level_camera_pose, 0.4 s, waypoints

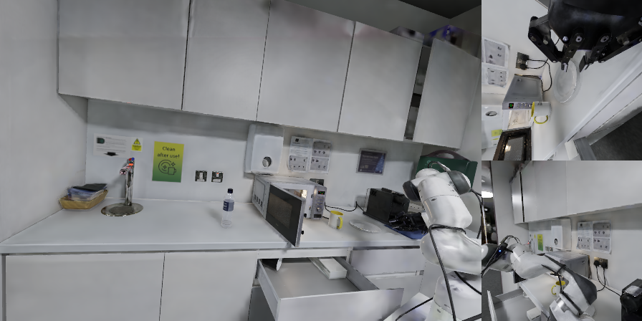R 1049 421 1193, -77 51 40, 46 86 -20, 34. Camera 498, 1 10 99, 99 -12 0
R762605548423551540546586480034

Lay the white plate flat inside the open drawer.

R762607551421547540542588479035
